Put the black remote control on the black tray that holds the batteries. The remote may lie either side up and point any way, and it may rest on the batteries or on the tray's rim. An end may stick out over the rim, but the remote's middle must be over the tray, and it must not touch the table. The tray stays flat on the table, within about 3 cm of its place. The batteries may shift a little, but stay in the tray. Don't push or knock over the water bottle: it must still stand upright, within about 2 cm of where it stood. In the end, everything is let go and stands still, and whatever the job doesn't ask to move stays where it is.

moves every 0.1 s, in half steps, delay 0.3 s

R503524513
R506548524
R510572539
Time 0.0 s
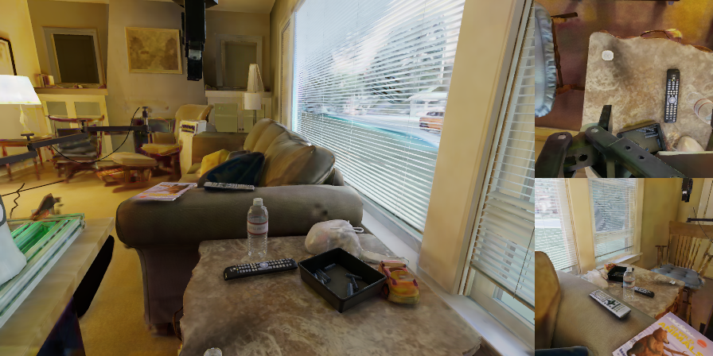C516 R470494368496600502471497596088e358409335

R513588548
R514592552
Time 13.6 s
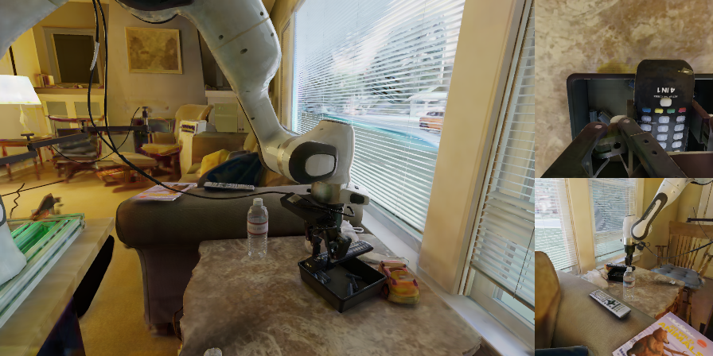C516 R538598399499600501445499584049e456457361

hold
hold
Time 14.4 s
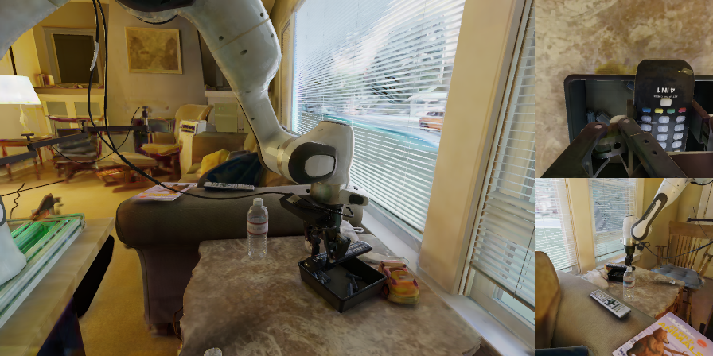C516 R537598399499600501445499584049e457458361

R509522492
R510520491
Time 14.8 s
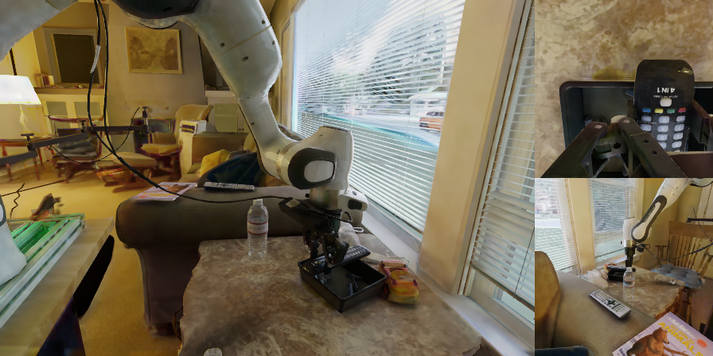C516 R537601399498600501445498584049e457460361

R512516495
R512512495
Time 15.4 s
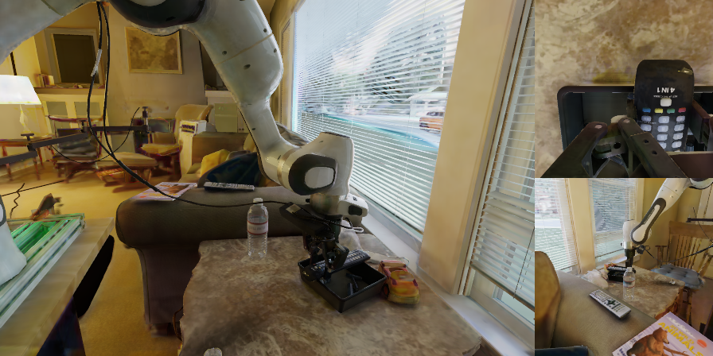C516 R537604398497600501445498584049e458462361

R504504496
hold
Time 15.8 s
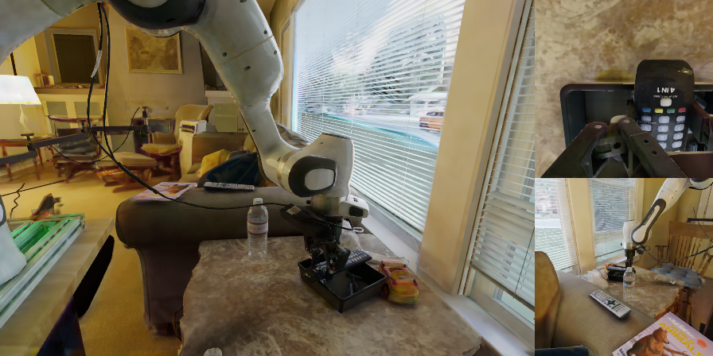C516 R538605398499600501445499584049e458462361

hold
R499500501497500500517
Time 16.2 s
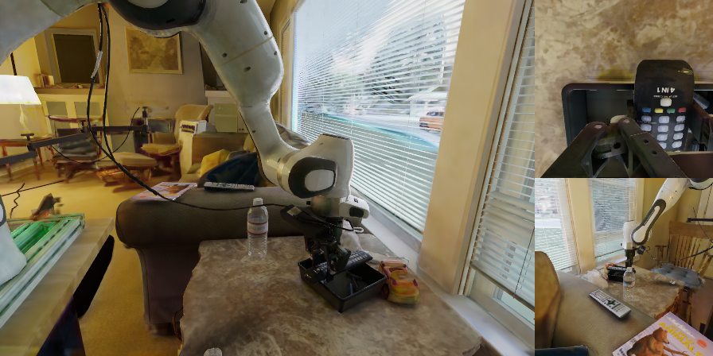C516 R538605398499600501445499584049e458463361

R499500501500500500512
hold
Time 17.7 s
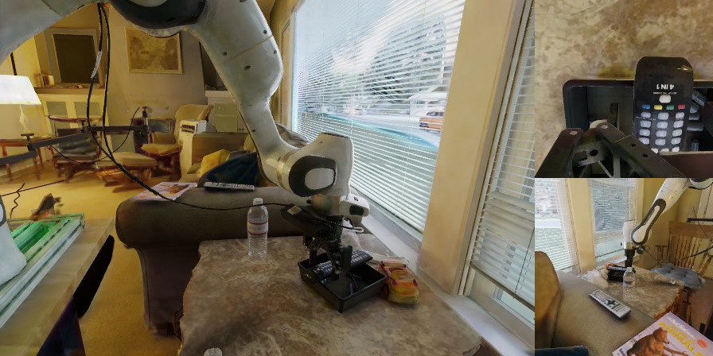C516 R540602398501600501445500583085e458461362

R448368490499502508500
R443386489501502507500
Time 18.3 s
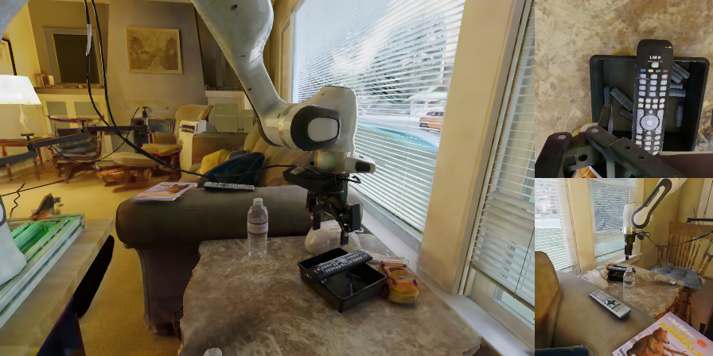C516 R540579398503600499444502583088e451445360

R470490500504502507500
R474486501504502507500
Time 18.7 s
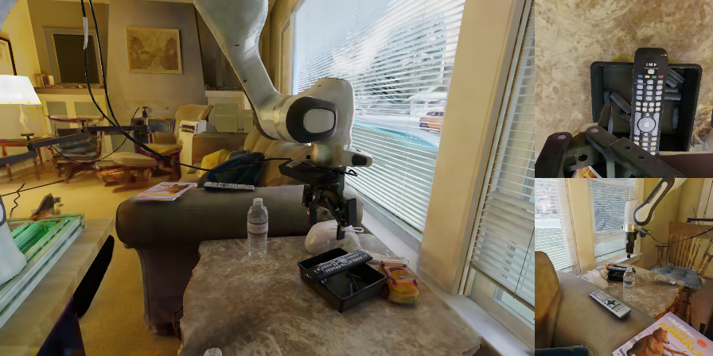C516 R537577397502600499444502583088e449442359

R492492499
R497496500
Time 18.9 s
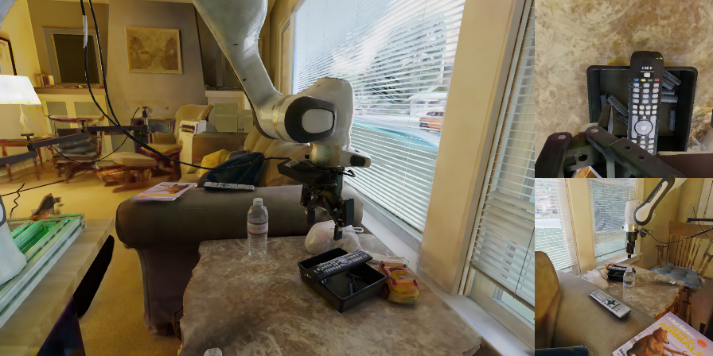C516 R535576397500600500445500584088e448441358

R500502500
R503504500
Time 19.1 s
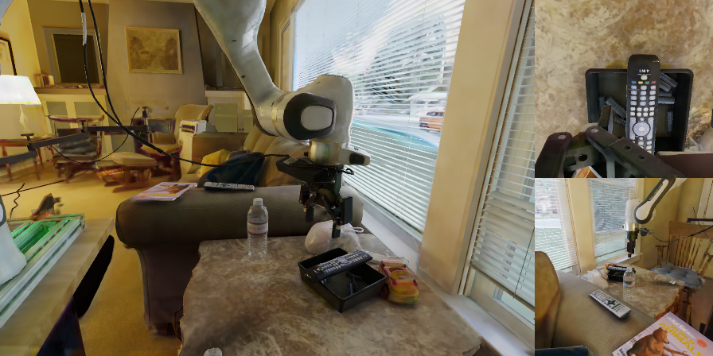C516 R535575397500600500446500584088e448440358

R503504500
R503504500
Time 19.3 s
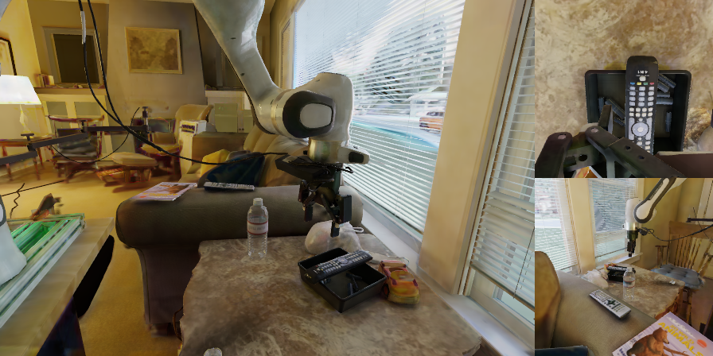C516 R534574397499600500445499584088e447439358

R503504500
R503504500
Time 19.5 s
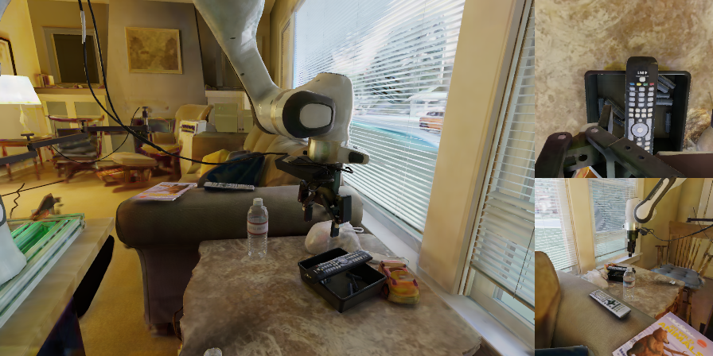C516 R534575397499600500445499584088e447439358

R503504500
R504504502
R504504502
R504504502
R504504502
R504504502
R504504502
R504502502
R504500502
R504500502
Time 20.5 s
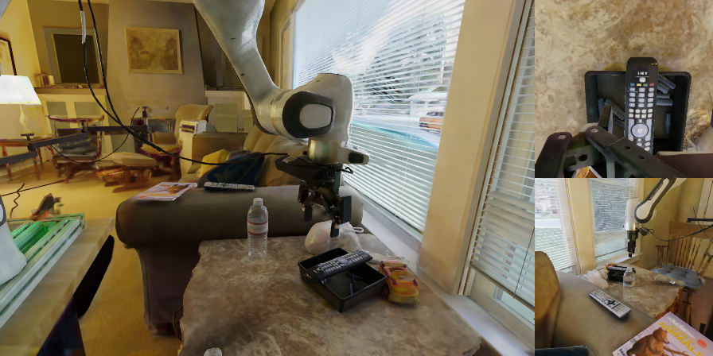C516 R534575397499600500445499584088e447440358

R504500502
R504500502
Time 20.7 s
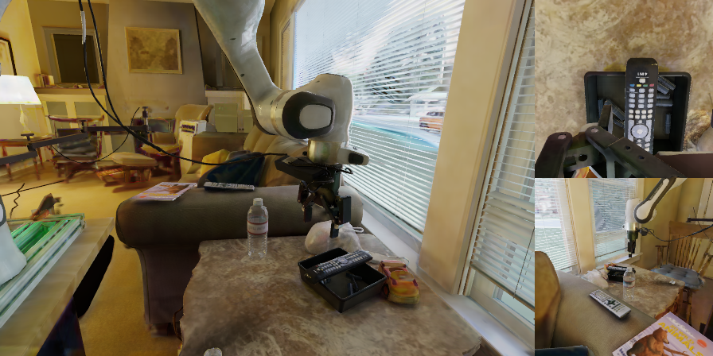C516 R534575397499600500445499584088e447440358

R504500502
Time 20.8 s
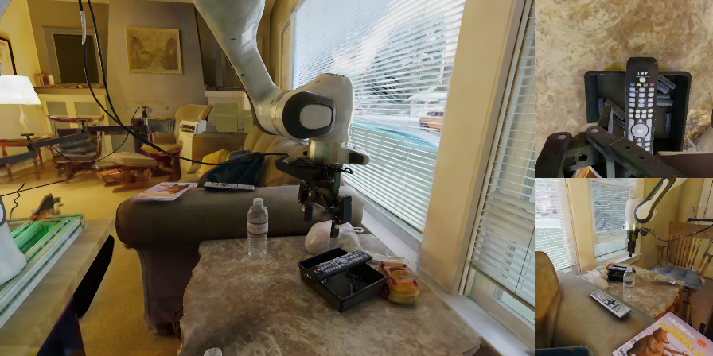C516 R534575397499600500445499584088e448440358

done
